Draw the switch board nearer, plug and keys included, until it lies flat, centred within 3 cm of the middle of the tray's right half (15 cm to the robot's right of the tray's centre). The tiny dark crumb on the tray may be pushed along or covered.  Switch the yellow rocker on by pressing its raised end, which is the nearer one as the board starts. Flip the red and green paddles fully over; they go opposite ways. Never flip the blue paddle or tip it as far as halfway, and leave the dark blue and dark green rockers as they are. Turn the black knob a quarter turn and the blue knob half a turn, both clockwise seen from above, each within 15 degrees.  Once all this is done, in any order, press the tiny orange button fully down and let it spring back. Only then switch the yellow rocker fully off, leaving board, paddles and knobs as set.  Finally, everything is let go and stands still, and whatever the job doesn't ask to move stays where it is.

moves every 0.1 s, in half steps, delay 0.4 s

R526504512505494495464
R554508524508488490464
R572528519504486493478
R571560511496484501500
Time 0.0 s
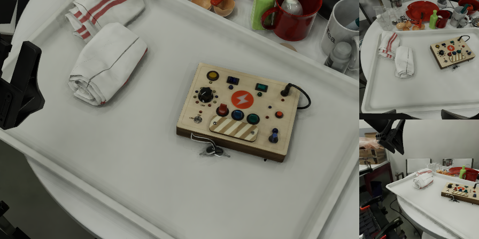C559 R448637342544566561581500442073

R570574509493484505505
R541562507493486505500
R538564504492486507500
R548564504495488505500
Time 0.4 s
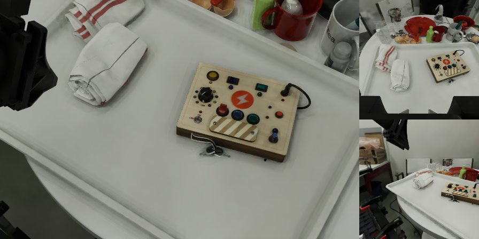C559 R460635346548557567582498443039

R567574502494490507500
R547566500492492509500
R546560504494490507500
R558544508500490502500
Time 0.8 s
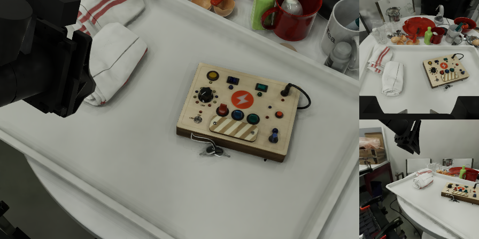C559 R470639347546555569584497446036

R574546508500490500500
R553546503497492503500
R550550505497492503500
R558548508499490504500
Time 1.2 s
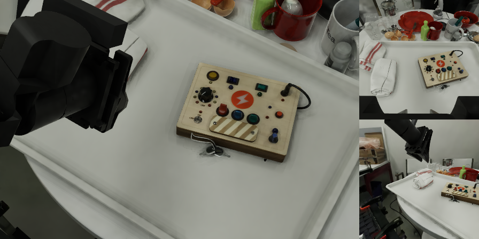C559 R480647347544557569585498448036

R574552508502492502500
R553550503499492504500
R549552502499492506500
R556550508499490504500
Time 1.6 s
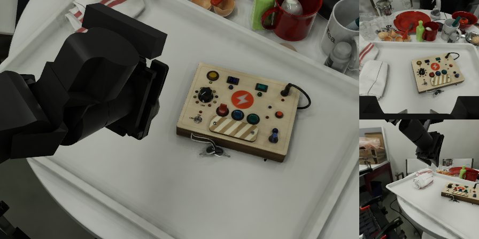C559 R488652347543557570586498449036

R572556507501492504500
R553554503499494506500
R551558501499494506500
R556556506499492506500
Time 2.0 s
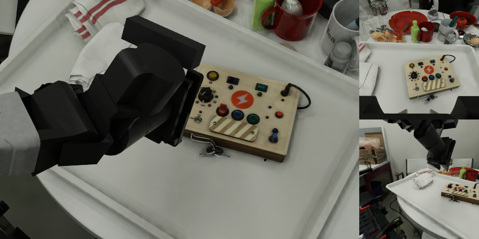C559 R499657347542557571587499450036

R571560505501492506500
R547558500498492508500
R546564497498494508500
R553562503499494506500
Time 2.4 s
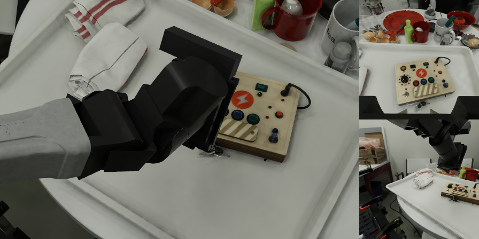C559 R511662349540556573588499452036

R564564506501494506500
R546564497498494508500
R536568502498496508500
R531564509499496506500
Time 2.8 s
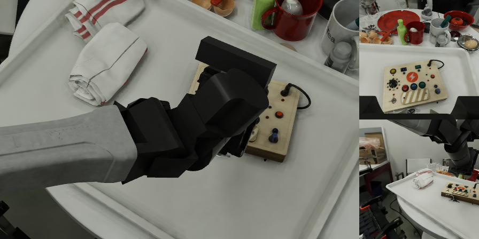C559 R521666349540555574588499453036

R530560515499498506500
R524562513498498508500
R516558510498498508500
R509558508498498508500
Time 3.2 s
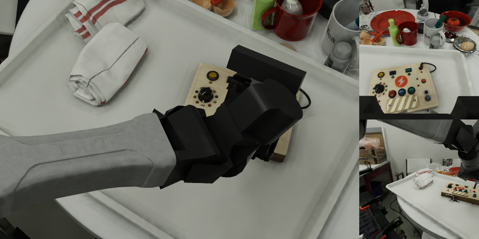C559 R529671350539554574589499454036

R502558509498498510500
R499556512498498510500
R499556512498498508500
R499556512498498508500
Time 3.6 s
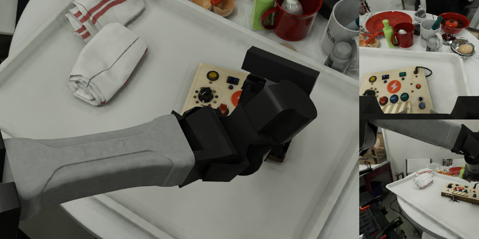C559 R534674352540553575589498454036

R499556512496498507500
R497552512496498509500
R494548509496498509500
R490546508496498509500
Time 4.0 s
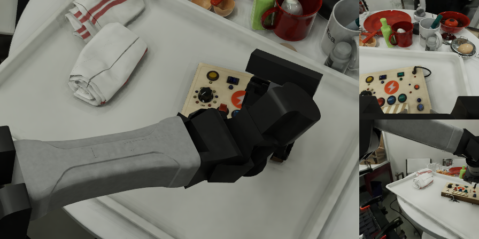C559 R536676352540553575589498454036

R489548506496498509500
R489548506496498509500
R488548508498498510500
R489544506498498510500
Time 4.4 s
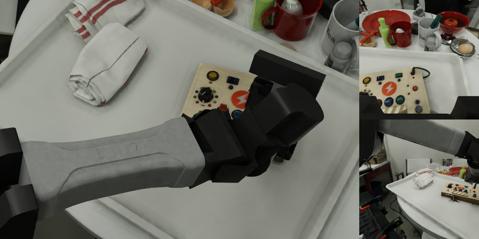C559 R537677353540553575589498454036

R490530506499498506500
R493512505
R495500503
hold
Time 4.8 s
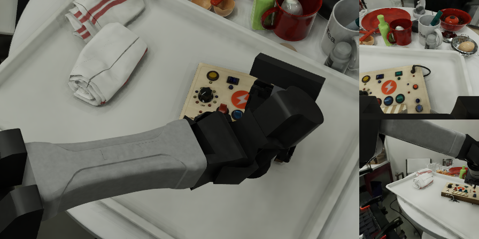C559 R537680353539554574589499454036

hold
hold
hold
hold
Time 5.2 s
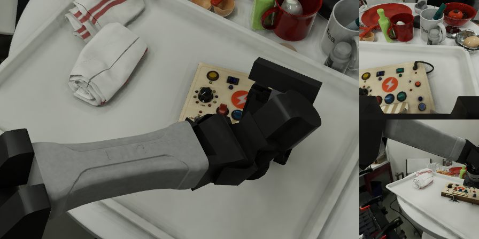C559 R536683354537555575589501455036

hold
R500494498
R500492500
R502492500
R507498506
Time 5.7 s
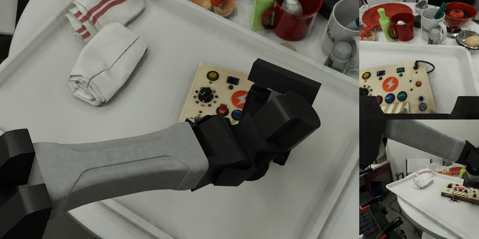C559 R535683354537555575589501455036

R512504511
R519518518
R522528523
R516536520
R511544515
R510538510
R510532508498500502500
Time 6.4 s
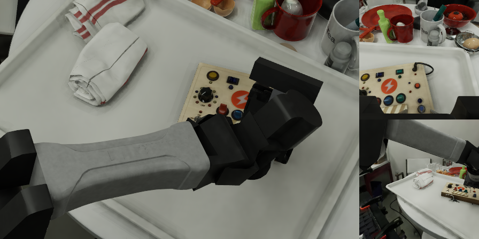C559 R537683355538554575589500455036

R512526509
R512522509
R509524508
R507528508498498502500
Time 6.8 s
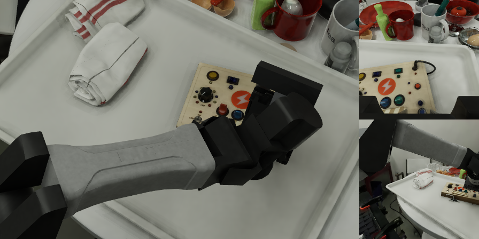C559 R537688357536555575590501456036

R507532508
R505528507
R503522505
R503516505
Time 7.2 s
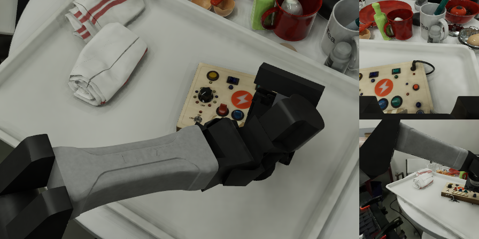C559 R539689357537555575590501456036

R505514507
R505514505
R503514507
R501514504
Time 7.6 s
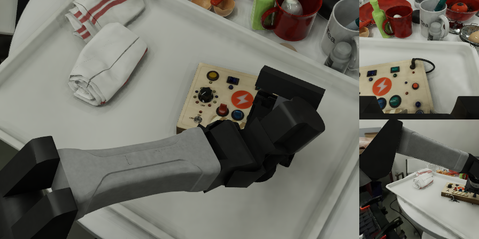C559 R539691357536556575590502456036

R499512504
R502504502
hold
R502496498
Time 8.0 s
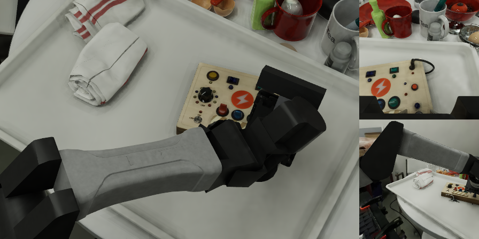C559 R539692358536556575590502456036

hold
hold
hold
R500498498500500500464
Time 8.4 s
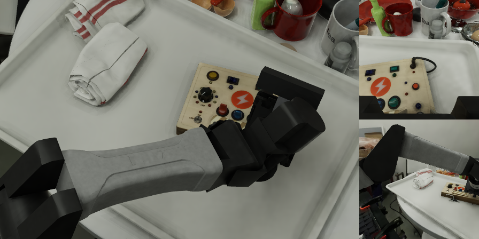C559 R539693358535556575590502456036

R500498498500500500464
R500498498500500500479
R500498498500500500491
R500498498500500500491
R500498498500500500491
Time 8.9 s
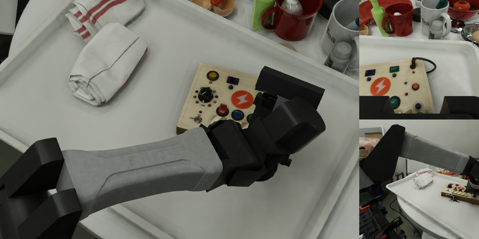C559 R539693358535556575590501457010

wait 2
R503498497500502498491
R505496495501506496491
R505496487501508496491
R503496478500514500491
R499494467498518502491
R499494459498524502491
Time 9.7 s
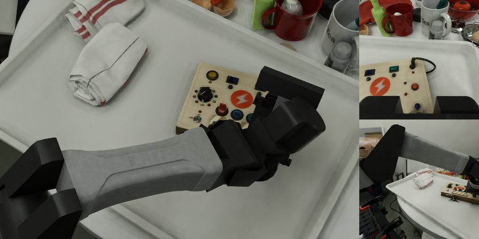C559 R540693359536555576590500457010

R495492448497528503491
R497492436497534505491
R498492424497538505491
R503492411497544505491
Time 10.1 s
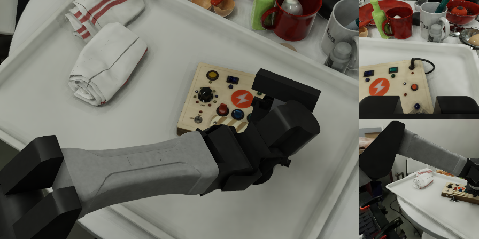C559 R539693358539552576589498455010

R503494398497548505491
R505494391497552505491
R505496391497556505491
R505496393497560505491
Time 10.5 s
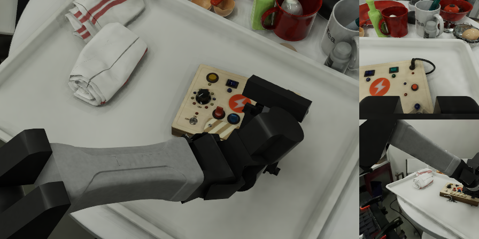C559 R536693353546552572585499447010

R504498407494566507491
R503500419494570507491
R504502433495574505491
R501502447495574505491
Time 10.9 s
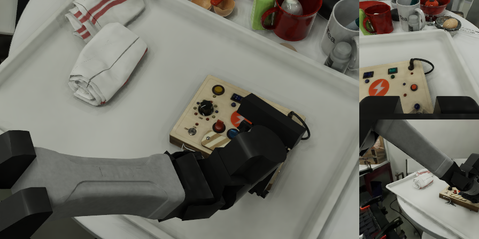C559 R534693344556552564576500434010

R498504453495574505491
R496504454495574505491
R492506453495572505491
R489506455495572505491
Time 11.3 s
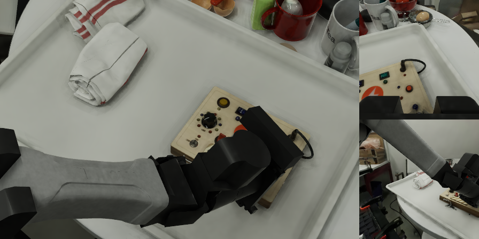C559 R535693336571555545553501415010

R489508455495572503491
R490508459493572503491
R492510461494570501491
R497510467494568499491
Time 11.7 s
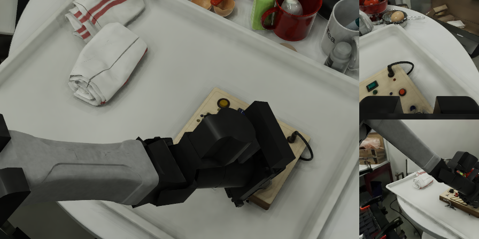C559 R534693335580556522527501404010

R500510469495568495491
R500510471495566495491
R500510473495564493491
R499510475493560492491
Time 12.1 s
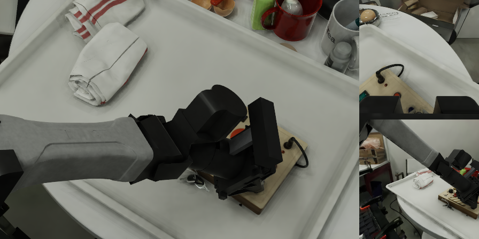C559 R531693333580560500501498400010

R502510480494556490491
R505508485496550489491
R510506490499542487491
R514506493499536487491
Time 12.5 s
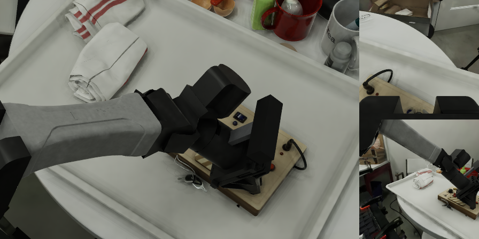C559 R530693331576561477474495404010

R517504497501526486491
R520502502501520484491
R520502504503514486491
R517502506503510488491
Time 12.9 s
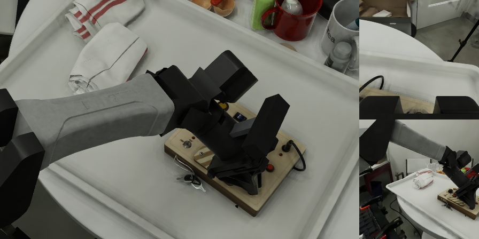C559 R530693331569560460455492411010

R511502504502508490491
R507502504502506492491
R508502502502506492491
R508502502501506494491
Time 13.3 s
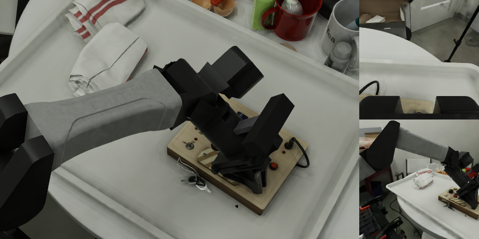C559 R532693331568558455448494415010

R506502501501506494491
R507502504502506492491
R504502501501506494491
R504502501501504496491
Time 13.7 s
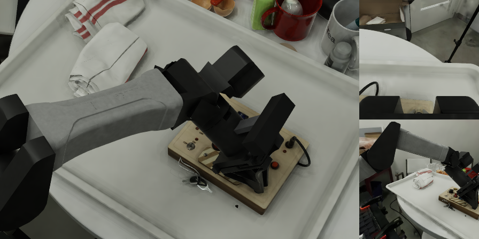C559 R532693331568558455448495415010

hold
hold
hold
hold
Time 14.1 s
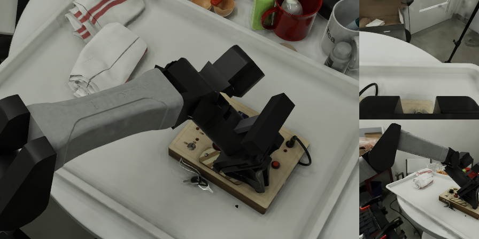C559 R533693331569556453446497416010

R500502500500500500528
R500502500500500500528
R500502500500500500524
hold
R500496500
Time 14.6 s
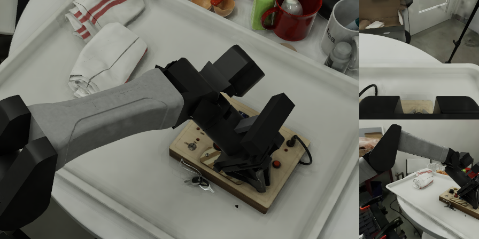C559 R533693332569556453445497416011

R500496500
R500496500
R498496500
R509464508497486497500
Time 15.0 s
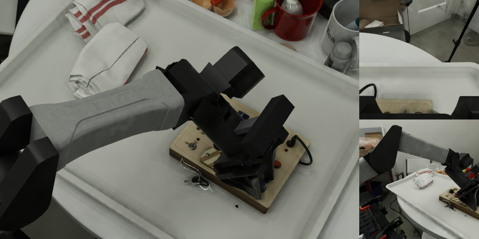C559 R533694331568556453445497417038

R519432516495474495500
R512410513491464494500
R508382512493460494500
R502388509497460495500
R499410506499460496500
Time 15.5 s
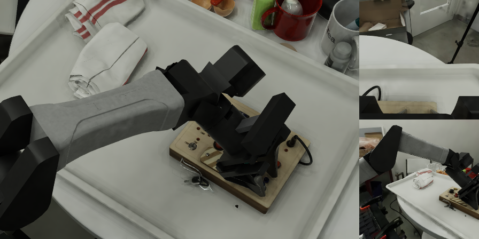C559 R535694333571554455446500416037

R491450502495456503500
R484482499492454509500
R487494493492456510500
R488488491494460509500
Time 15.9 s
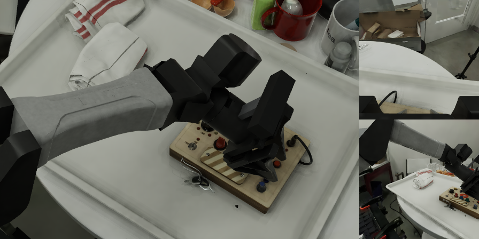C559 R538683336581548467461502408037

R493474494497462505500
R495462497499464504500
R492462498500456502500
R491468496499450504500
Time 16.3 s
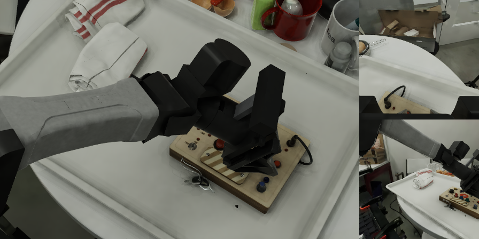C559 R537684337585550484482499402037

R487476493497444505500
R487480493497440505500
R484480497499438506500
R484476501499436504500
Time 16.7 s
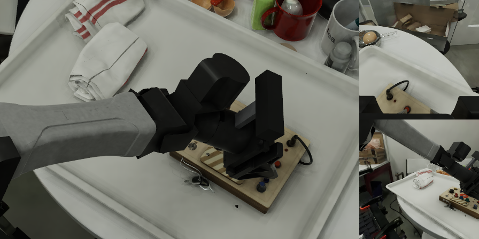C559 R536685338585552499500499400037

R485472505500436502500
R485470505500436500500
R483470504502436500500
R479474502502436502500
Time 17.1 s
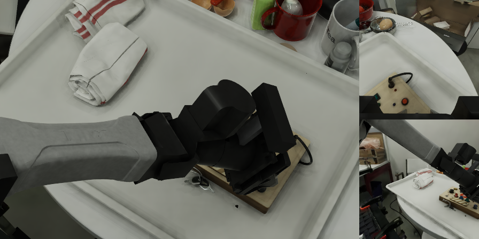C559 R535688336579558520525498403037

R479474502500436502500
R487470505502436498500
R496464509503436495500
R498472508505438495500
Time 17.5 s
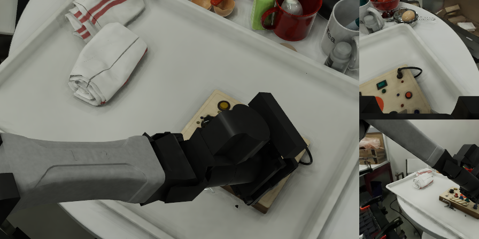C559 R534690336570560538548500412037

R497492505503438497500
R491512502502438500500
R492518500500440500500
R496512501503442497500
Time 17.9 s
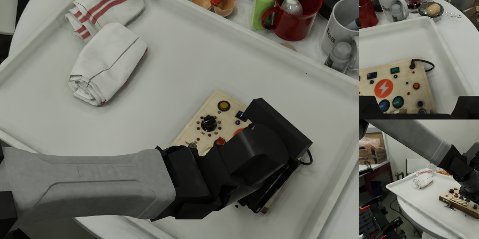C559 R532687335553563557572502431037

R504508501504450491500
R510506502504458489500
R508508500504466491500
R506506499504476493500
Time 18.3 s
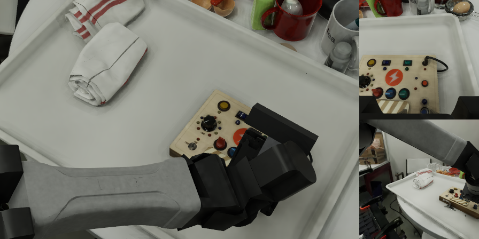C559 R529690335534566567586506450037

R511504496506482493500
R515502495506488493500
R518504494504490493500
R514506491503492497500
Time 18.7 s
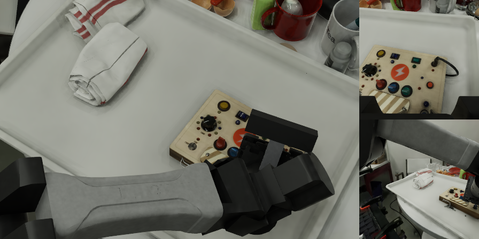C559 R530692336522565573594505467037

R508506491502494498500
R506502491
R504500491
R504500493
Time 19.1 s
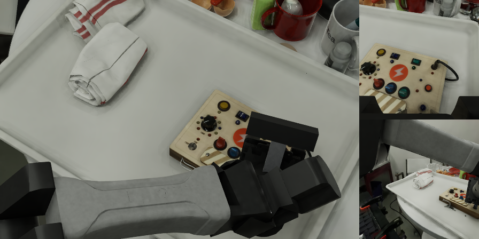C559 R532693336520564574596502473037

R502500492
R500502492
R502502492
R501502494
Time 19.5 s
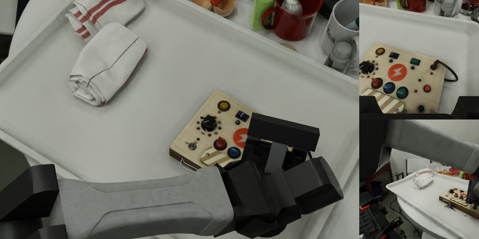C559 R533693336520564575597501474037

hold
hold
hold
hold
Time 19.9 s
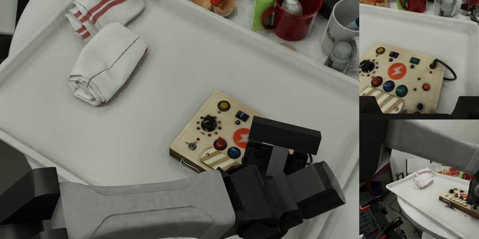C559 R533693335519563575597501474037

R500498502500500500463
R500498502500500500463
R500498502500500500478
R502500500498500500491
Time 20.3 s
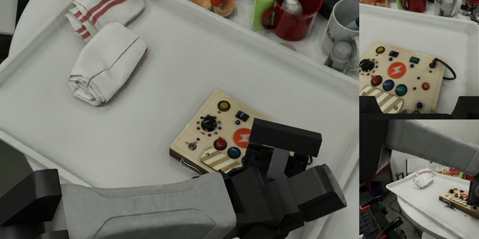C559 R533693335519563576597502475037

R502500500498500500491
R502500500498500500491
hold
hold
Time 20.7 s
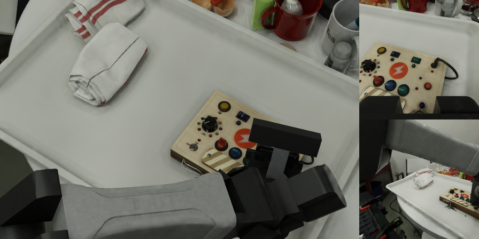C559 R533693335518563576597502475010

R508498502501506496491
R514496503501512494491
R509498504500518498491
R496496501499522504491
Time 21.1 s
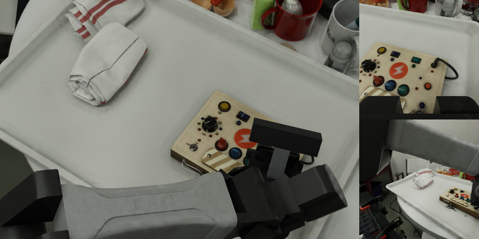C559 R533693335518563576597502475010

R490496500497528505491
R490494500495534505491
R490494498494542507491
R489494496496548507491
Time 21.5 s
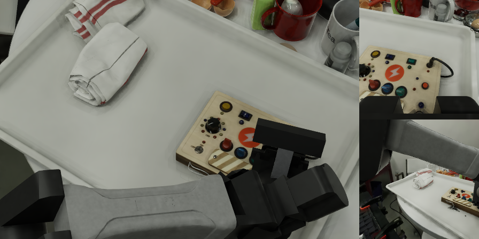C559 R536693336525559577596499471010

R487494493496554509491
R484496490498558510491
R480496488497560512491
R479498485497562512491
